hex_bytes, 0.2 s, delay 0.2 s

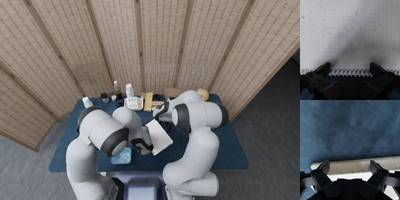R 101 1044 558, -17 98 -12, 48 -2 -88, 85. L -36 1065 436, 41 87 28, 55 0 -83, 85. Camera 1082, -1 77 63, 100 1 0

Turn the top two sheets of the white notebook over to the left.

7D380A7CB7F36F07FD00380A7F37E98127FE804001
